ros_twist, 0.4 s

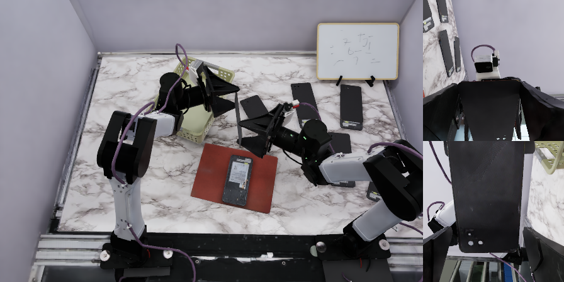R 283 -9 199, 52 86 1, 0 2 -100, 92. L 406 14 199, 27 -96 0, -1 0 100, 75. Camera -155 76 940, 49 0 -87, -3 -100 -2

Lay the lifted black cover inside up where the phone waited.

right_twist: {linear: {x: 0.003, y: 0.001, z: 0.003}, angular: {x: 0.01, y: -0.01, z: 0.00}}
right_gripper: {position: 0.061}
left_twist: {linear: {x: 0.000, y: 0.000, z: 0.001}, angular: {x: 0.00, y: 0.00, z: 0.00}}
left_gripper: {position: 0.061}
